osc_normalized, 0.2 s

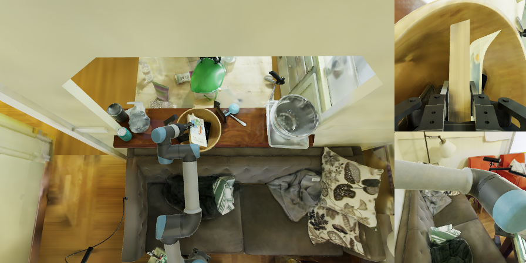R 700 473 887, 62 -27 -74, 57 -49 66, 19. Camera 368 226 2268, 23 14 -96, 51 -86 0

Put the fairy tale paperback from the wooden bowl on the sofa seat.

[-0.009, -0.012, 0.228, 0.038, -0.051, 0.000, 1.00]
